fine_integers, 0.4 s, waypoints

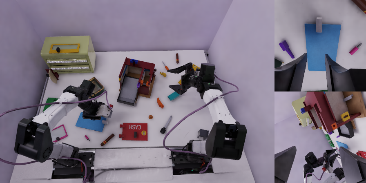R 354 -212 223, 65 57 -49, -49 -18 -85, 87. L 213 200 85, -7 -36 -93, -97 24 -2, 37. Camera -156 -6 958, 51 -3 -86, -4 -100 1
35388,-21164,22333,-18318,10484,-3995,8680,21285,20028,8483,17464,-22356,3571,3673

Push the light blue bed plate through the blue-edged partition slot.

35364,-21166,22315,-18323,10494,-3987,8680,20563,19266,7109,17305,-22154,3418,3700
